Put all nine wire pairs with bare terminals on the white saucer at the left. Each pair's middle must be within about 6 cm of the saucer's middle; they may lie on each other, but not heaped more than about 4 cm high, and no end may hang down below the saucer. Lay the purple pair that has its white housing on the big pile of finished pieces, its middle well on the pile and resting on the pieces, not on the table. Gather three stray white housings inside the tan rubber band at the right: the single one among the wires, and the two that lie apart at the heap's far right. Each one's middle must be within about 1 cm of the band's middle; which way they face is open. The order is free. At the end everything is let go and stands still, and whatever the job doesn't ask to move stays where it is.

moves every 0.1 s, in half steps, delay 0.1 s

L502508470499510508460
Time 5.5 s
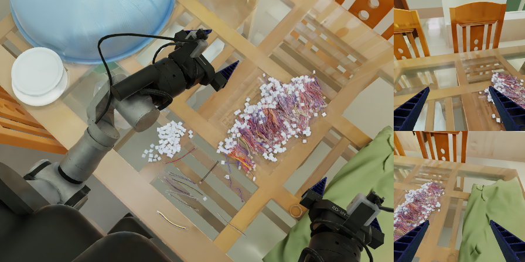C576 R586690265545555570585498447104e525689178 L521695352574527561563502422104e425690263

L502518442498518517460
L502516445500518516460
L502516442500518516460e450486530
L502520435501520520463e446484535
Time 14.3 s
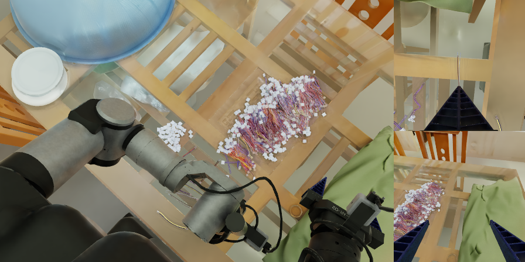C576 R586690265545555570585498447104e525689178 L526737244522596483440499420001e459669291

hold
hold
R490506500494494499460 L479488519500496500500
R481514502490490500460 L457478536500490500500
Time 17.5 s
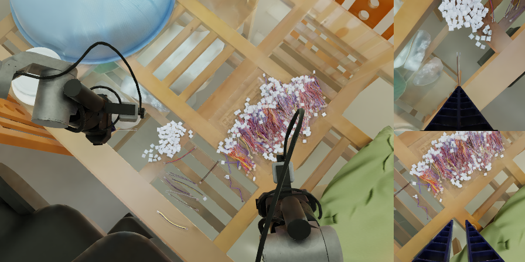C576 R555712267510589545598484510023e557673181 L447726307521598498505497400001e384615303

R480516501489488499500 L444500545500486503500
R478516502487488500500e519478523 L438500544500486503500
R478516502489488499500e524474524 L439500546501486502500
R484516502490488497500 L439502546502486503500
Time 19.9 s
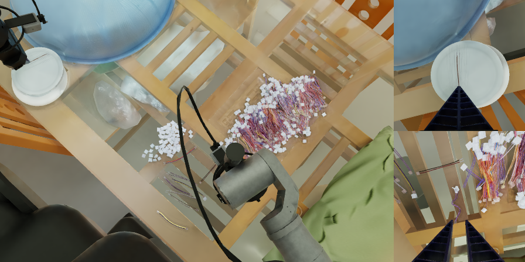C576 R532735268500600505581497558023e559659212 L385726354512599507554499416001e383612302

R497510502496496498500 L489502512500496500500
R496510501 L492502512e491520495
R493510501497496500500 L492502512e491520495
R493510501 L489502509502496499500
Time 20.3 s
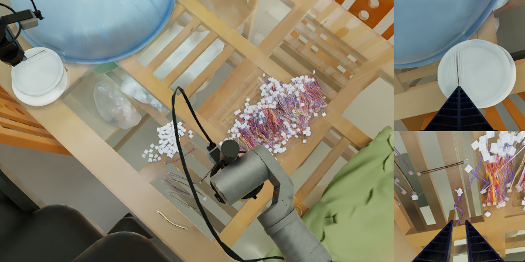C576 R531737268500600502580499560023e558657214 L383727357512599507556499417001e382616302

R494508502497496500500 L489500509
R497506502e499490511 L491502505
R497502502e503488508 L497502502
hold
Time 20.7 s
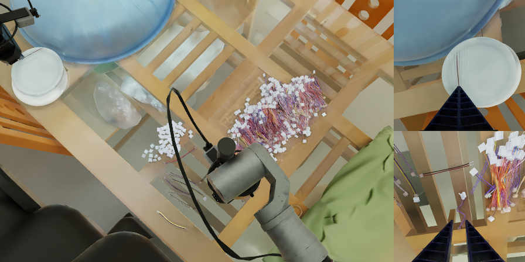C576 R529739268500600500578500562023e557657216 L380727358512599508558500418001e382618301

hold
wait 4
R498504501 L503504498
R496508501 L505508496
R494508502 L505510493
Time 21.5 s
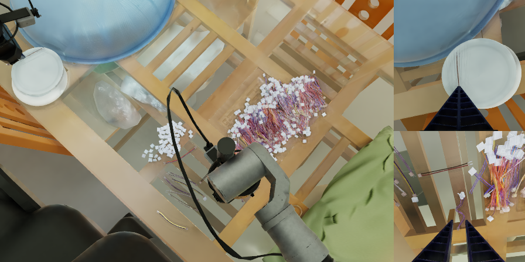C576 R530739268501600500579499562023e557656216 L381727358512599508557500418001e382618301

R493508501 L504510492
R493508501 L504510492
R492510499 L501510492
R492510499 L499512493
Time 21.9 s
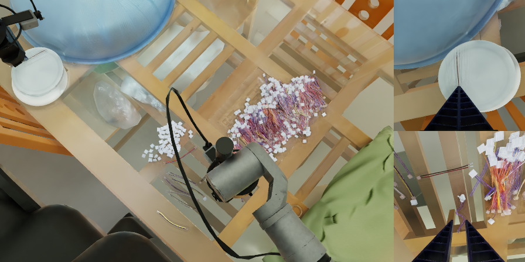C576 R529740269501600500579499562023e557657217 L383729357512599508557500418001e382618301

R492510499 L499514493
R493510501 L501512494e492516493
R493512501 L500506497498498501514e492514493
R493512501 L499502496498498501514
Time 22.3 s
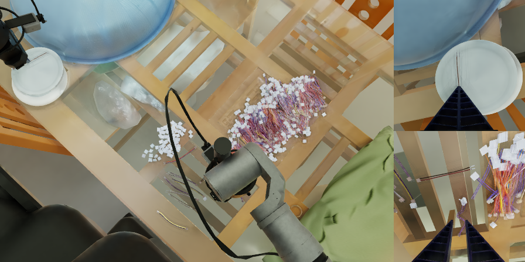C576 R528742269501600500579499562023e556658217 L383731356512599508557500418003e381620301

R493514501 L497500500500500500510
R494512499
R496510498
R496510498
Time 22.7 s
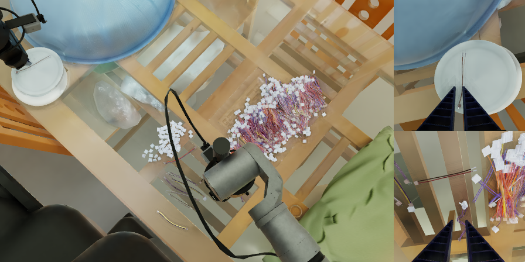C576 R528744269501600500579499562023e555659217 L383731356512599508557500418014e381621300

R496510498
R496510498
R496508498
R500500500
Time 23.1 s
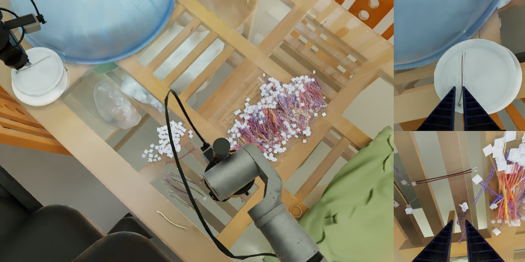C576 R528745269501600500579499562023e554659217 L383732356512599508558500418014e381621300

hold
R500498500
hold
R500500500
R500502500 L502500499
R500502500500500500477
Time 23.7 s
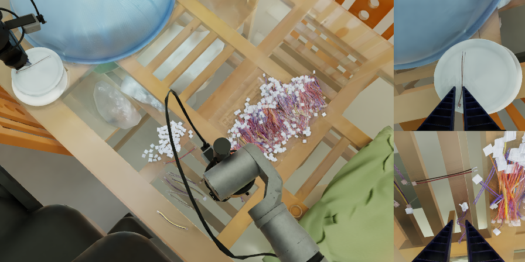C576 R528745269501600500579499562023e554659217 L383732356512599508557499418014e381621300

R500502500500500500477
R497502500500500500490
hold
hold
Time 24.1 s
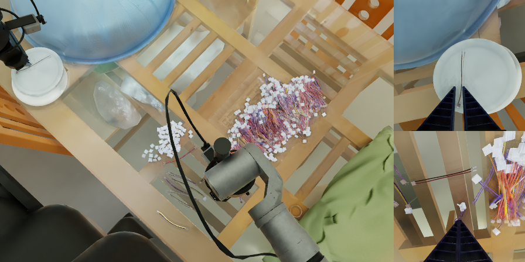C576 R528745269501600500579499562002e555659217 L383732356512599508557499418014e381620300

hold
R499466498 L500470500
R499432498 L499440498
R501446507 L497456502
R499482506 L498492497
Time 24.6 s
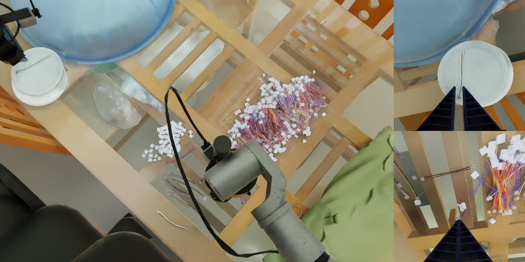C576 R528738269501600500579500562002e556657218 L383724356512599508558500418014e381614300

L499504496
hold
hold
hold
R502490503 L529494492500504500540
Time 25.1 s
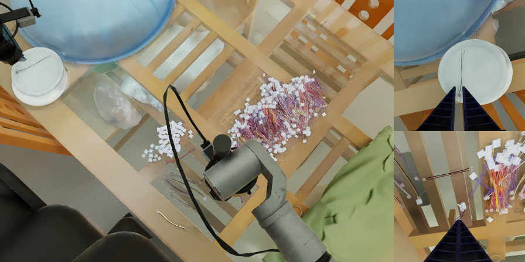C576 R528737269501600500579499562002e557656218 L383724356512599508557500418014e382613301

R503480508502500499498 L558488487500510503540
R505478509 L563488486500512503540
R506482513503498498498 L564494477500514500533
R511484517 L562496469498514501521
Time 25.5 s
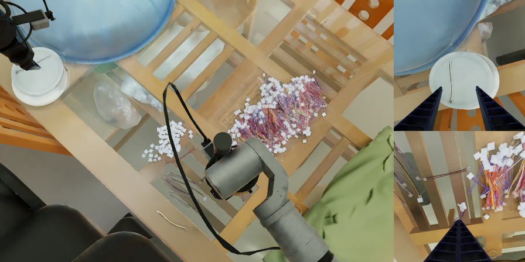C576 R529734270501600501578498562002e557654219 L393722354511599507553500415066e384608301

R511486520503500498498e507478509 L563498463498514501508
R511488520506500498498e507478509 L564500465501516502500
R513490520505498496498 L564500462501516502500
R512492518505498496498 L566500460500516500500
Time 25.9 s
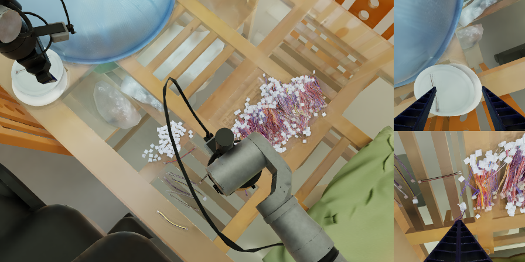C576 R531731274503600504578495562002e558651220 L404722347510599506544501410080e386603302

R511492520 L564500462500516500500
R511494520503498498498 L564500459500516500500
R510494523506500498498 L562500459498516501500
R509494524506498498498 L562502456498514501500
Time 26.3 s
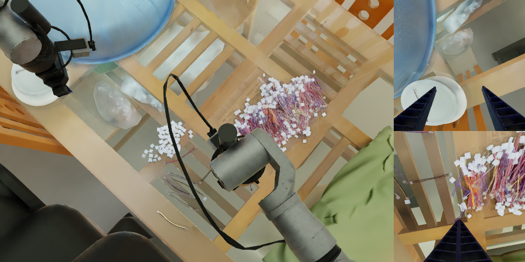C576 R533730278505600506577492563002e558649221 L416722339509599505535502406080e387602302

R510494523 L565504456500514500500
R510494523505500496498 L563502457499516498500
R509496524505500496498 L562502456499516498500
R510496523506498498498 L562502456500516500500
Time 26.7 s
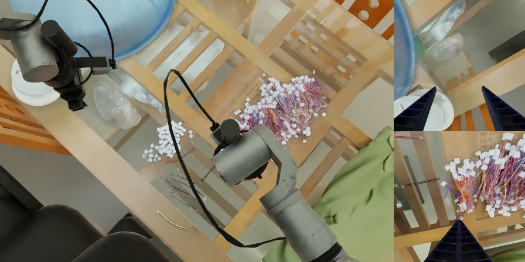C576 R536729282507599509577489563002e558648222 L428723330508600504525502403080e385608302

R512496521 L562502456500516500500
R513496520503500498498 L563502457500514500500
R511496524505500496498 L561504454500514500500
R509498524505498496498 L558504454500516500500
